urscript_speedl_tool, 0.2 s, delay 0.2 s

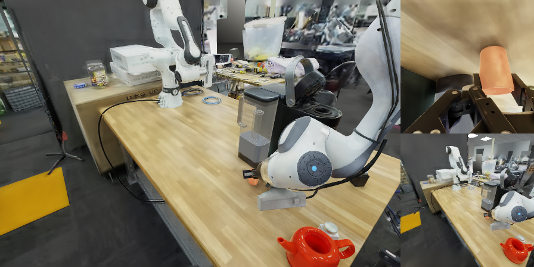R 193 490 547, -9 68 72, -99 -1 -11, 40. Camera 536, -1 50 87, 100 2 0

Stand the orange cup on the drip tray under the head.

speedl(in_tool([0.005, -0.266, -0.079, 0.17, 0.00, 0.15]), a=5)
rq_move(255)
